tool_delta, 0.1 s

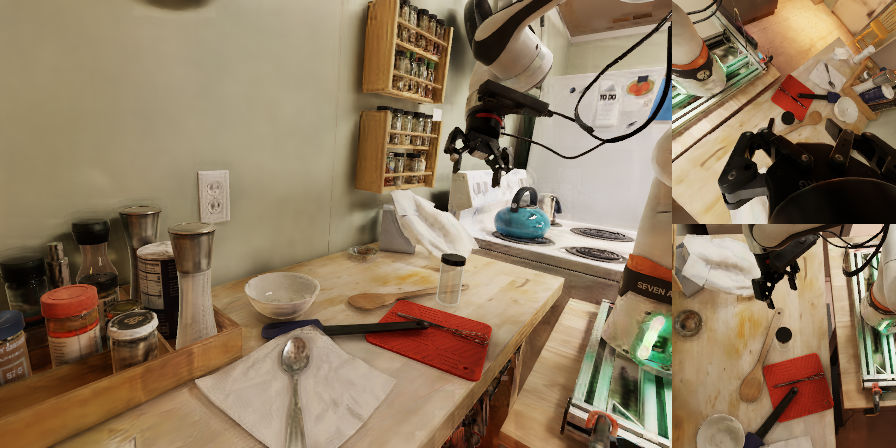R 301 55 701, -23 79 -56, -96 -28 0, 88. Camera 323, 1 23 97, 100 -5 0

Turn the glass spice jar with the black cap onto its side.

R472485522487513523500
